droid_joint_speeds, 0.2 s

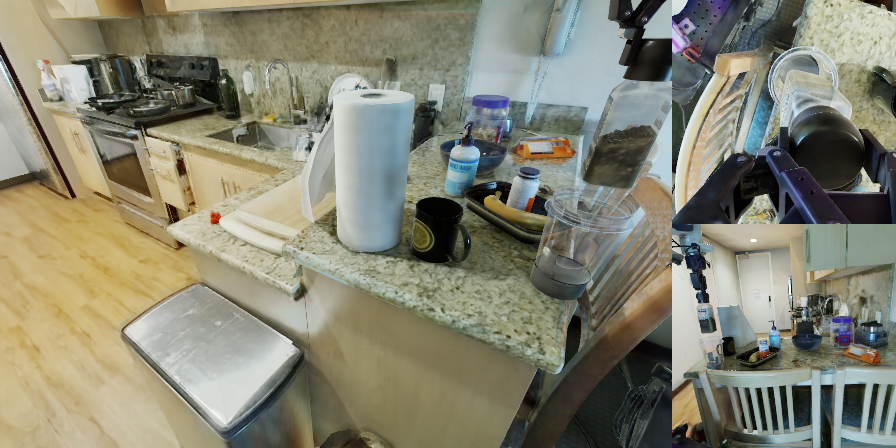R joints 5 -30 2 -115 1 85 61, 376 48 345, 0 0 -100, 82 57 0, 53. Camera 266 594 381, 69 -51 -52, -60 -80 -2

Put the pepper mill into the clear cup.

[0.02, -0.08, 0.01, -0.38, 0.01, 0.30, 0.02, 0.86]
